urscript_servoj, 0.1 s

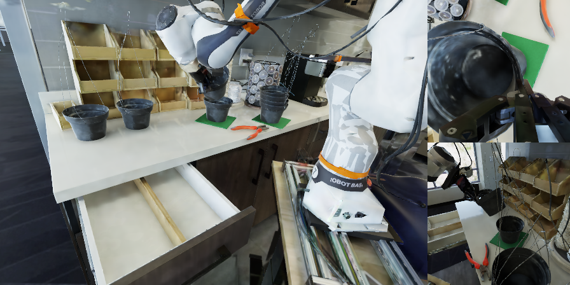R joints 15 1 -32 -132 -57 116 16, 419 -305 201, -25 -72 -64, -14 68 -72, 2. Camera 282 511 396, 11 -88 -47, -98 -17 9
servoj([0.2615, 0.0215, -0.5514, -2.3074, -1.0013, 2.0190, 0.2744])
rq_move(250)

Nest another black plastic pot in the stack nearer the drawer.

servoj([0.2325, 0.0630, -0.5669, -2.2897, -1.0080, 2.0582, 0.2415])
rq_move(253)
